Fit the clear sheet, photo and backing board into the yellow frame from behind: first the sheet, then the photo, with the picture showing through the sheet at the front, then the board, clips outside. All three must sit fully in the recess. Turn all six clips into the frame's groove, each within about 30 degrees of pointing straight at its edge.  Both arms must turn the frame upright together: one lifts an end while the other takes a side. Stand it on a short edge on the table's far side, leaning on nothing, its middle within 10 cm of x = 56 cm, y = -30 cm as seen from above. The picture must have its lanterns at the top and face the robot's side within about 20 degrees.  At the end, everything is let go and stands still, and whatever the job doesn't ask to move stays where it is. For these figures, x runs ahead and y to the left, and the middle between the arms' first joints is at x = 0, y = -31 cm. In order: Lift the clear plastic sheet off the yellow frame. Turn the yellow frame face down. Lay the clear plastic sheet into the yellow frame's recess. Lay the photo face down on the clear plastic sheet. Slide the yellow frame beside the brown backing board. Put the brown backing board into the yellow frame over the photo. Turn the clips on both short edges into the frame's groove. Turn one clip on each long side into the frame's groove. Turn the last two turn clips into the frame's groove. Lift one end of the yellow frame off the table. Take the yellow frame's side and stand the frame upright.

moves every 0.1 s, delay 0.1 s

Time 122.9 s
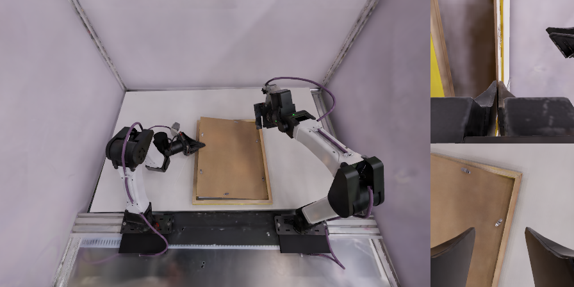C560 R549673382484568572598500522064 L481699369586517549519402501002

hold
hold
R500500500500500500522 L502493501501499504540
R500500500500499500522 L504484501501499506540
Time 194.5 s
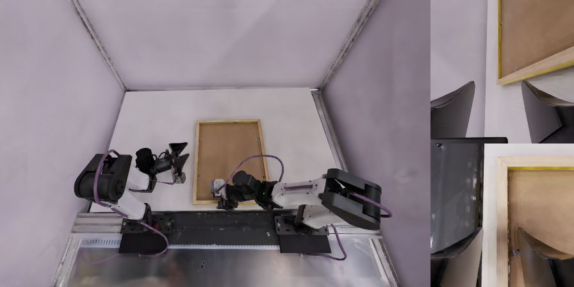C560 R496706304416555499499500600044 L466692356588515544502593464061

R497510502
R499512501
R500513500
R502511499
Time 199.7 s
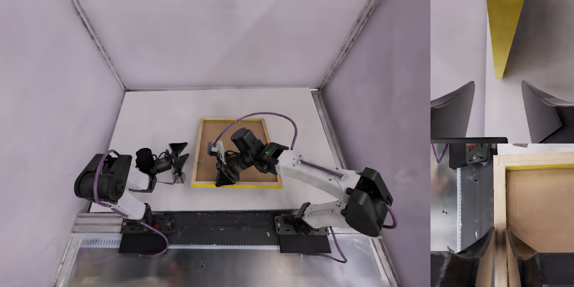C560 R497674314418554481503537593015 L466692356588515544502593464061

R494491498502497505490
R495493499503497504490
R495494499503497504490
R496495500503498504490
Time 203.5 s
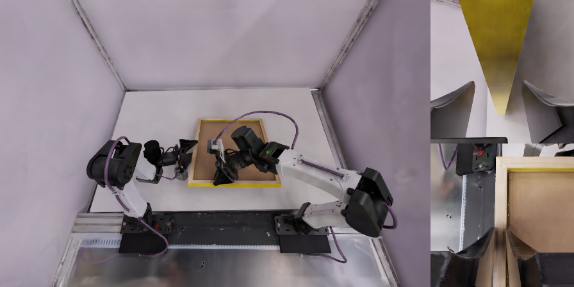C560 R495671314416550480499537593015 L477690357597508523500594465061

hold
L500500500500500500460
L500500500500499500460
L500500500500499501460
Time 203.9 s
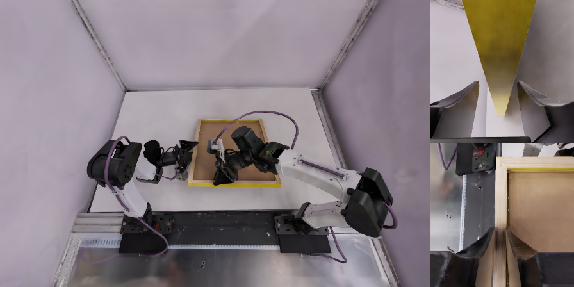C560 R495671314416550480499536593015 L477691357597508522500593464037

L500499500501499500476
L500498501502499500479
L500498500501500500479
R501495503497500500490 L499495502500500500479
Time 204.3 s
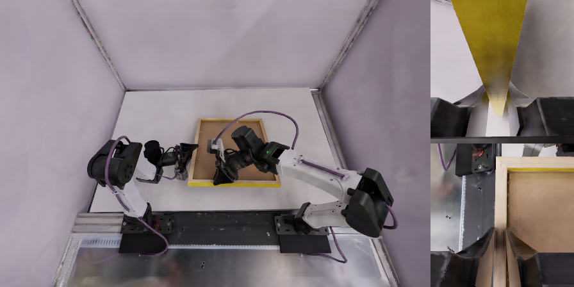C560 R495671314415549480499536593015 L477691357597508522500593463021

R500489506495500500490 L498492504498500500490
R498477512492501501490 L496486508494500500490
R496465517488501503490 L495480511490500500490
R494458523485501504490 L493477515487500500490
R493455526483501505490 L493476515485501499490
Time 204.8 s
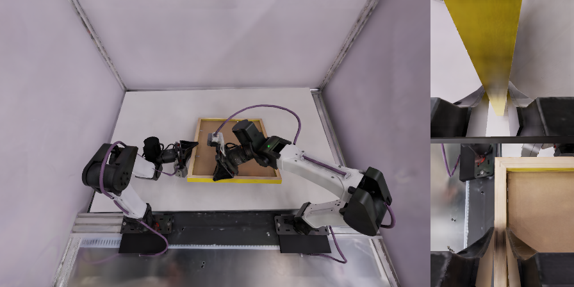C560 R494665317414547480501541591015 L477687359597510522500591459021

R492454529482500505490 L492476515484502499490
R492454529482500506490 L492475515483502499490
R493455530481500506490 L491475514483502499490
R494455530481500507490 L492476513483502498490
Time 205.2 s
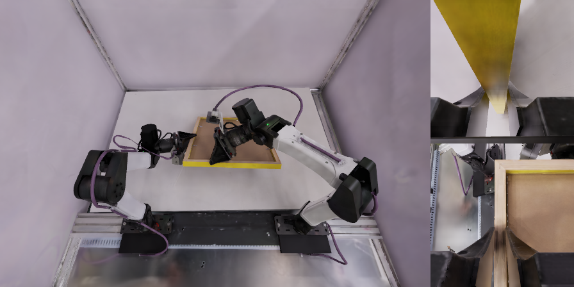C560 R492652328411541478503553585014 L475681366597513521500585447021

R495456532481500506490 L492476514483503498490
R495457533481500507490 L492475514483503498490
R496458535481501507490 L492476515483503498490
R496461535481501506490 L493478515483504498490
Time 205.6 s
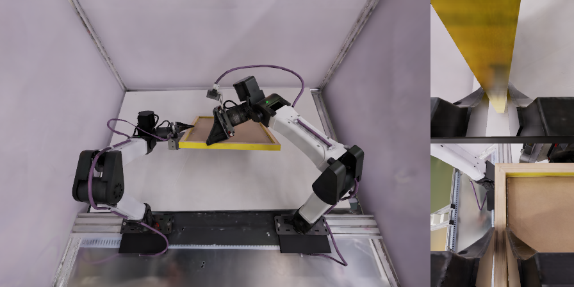C560 R490639339408532476503565576014 L473673373597517520501576435021

R496463536481501506490 L494480514483504498490
R497465536481501505490 L494481514483504497490
R498469533482500505490 L495483511484504497490
R499472530482500505490 L496484509485503497490
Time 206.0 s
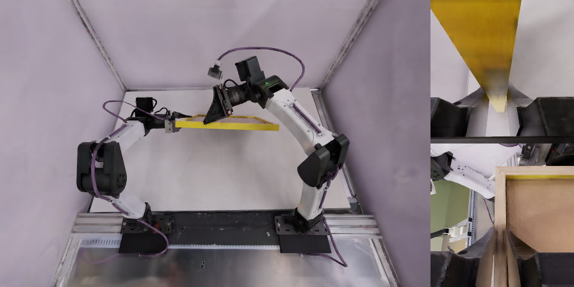C560 R488629353405523477503576566014 L471668381596520517500566424021

R501477524485499504490 L498487505487503497490
R502481519486499503490 L498489502488503496490
R503488510489498503490 L498493498491503496490
R503493503492497502490 L499496495494503496490
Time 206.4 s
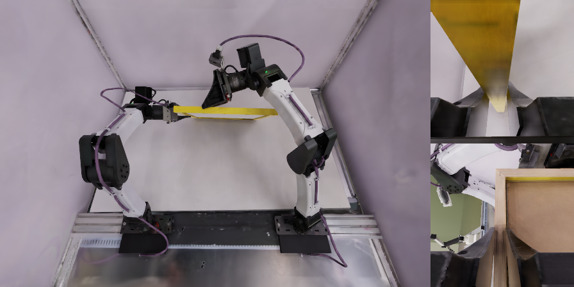C560 R488623362404518478502582557014 L470664386596522515500557418021

R503496498494497501490 L500498492495503496490
R503497497495496501490 L500498492496503496490
R503497497495496501490 L500498493496503496490
R503498497495496501490 L500498493496502496490
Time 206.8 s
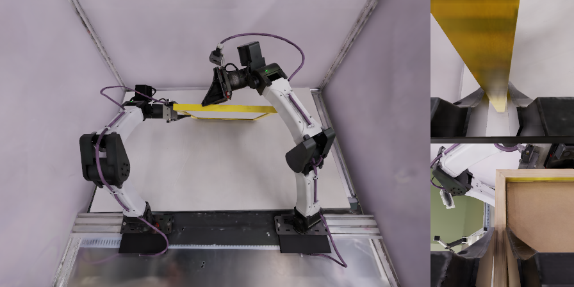C560 R488622363404517479502583556014 L470664386596523515499556417021

R503498497495497501490 L500498494496502496490
R503499496496497501490 L501498494497502496490
R503499496496497501490 L501499494497502496490
R502500497497498501490 L502499495498502497490
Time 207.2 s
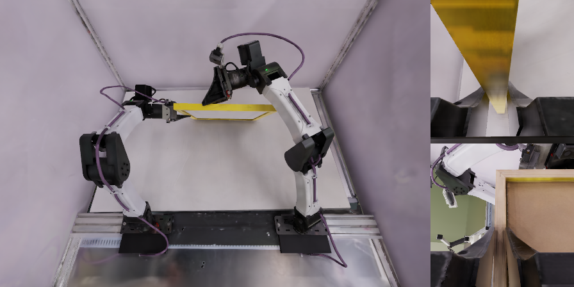C560 R488621363404516477501584554014 L470663385597522513499555417021

R501500497497498500490 L501499496498502497490
R500501498 L501500498
R499502498
R499502498
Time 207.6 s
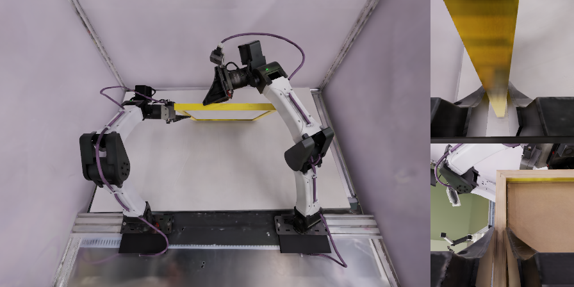C560 R488621363404515476500585553014 L470663384597520511499554416021

R499502498
R499502499
R500502499
R500502499
R500502500
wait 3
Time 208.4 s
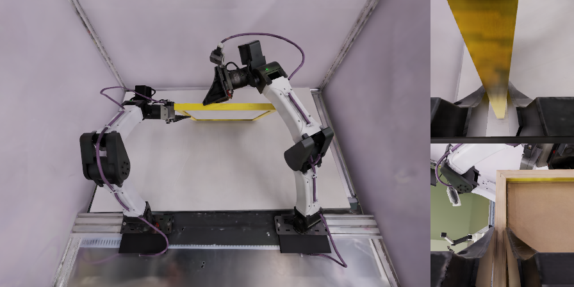C560 R489621363404515475499585553014 L470663384598519511499554416021

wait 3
R500501500499500500527
R500501500500500500527
R510495504500506500524
R519492514503515498500 L500499500
